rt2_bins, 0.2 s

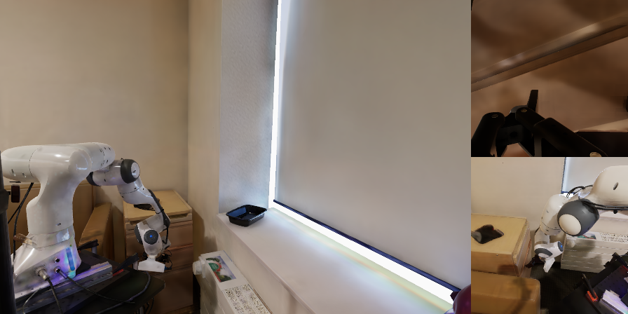R 608 189 -278, 50 41 -76, -50 86 14, 86. Camera -374 -823 518, 88 45 -12, 46 -89 2

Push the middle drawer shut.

0 129 130 128 128 128 128 0
